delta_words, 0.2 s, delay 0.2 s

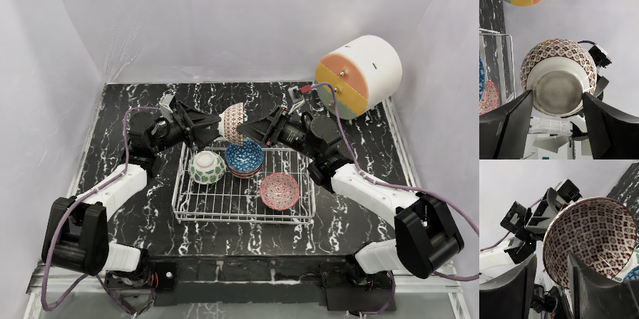R 3 644 493, -85 -13 50, 23 77 59, 36. L -74 678 523, 84 2 54, 1 -100 2, 55. Camera 960, -1 85 52, 100 2 0

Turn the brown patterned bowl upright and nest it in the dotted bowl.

R left 3 up 11 away 2 tipaway 2 tipleft 1 close 20 L tipaway 0 close 14
